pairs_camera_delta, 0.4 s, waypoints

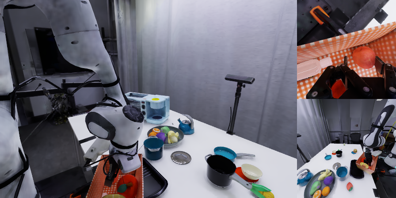R -148 319 617, -30 81 50, 21 -45 87, 63. Camera 552, -3 -96 -27

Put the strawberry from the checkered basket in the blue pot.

position x=-1 y=+14 z=+16 rotation rx=+0.0 ry=-0.5 rz=+0.1 grip=-1
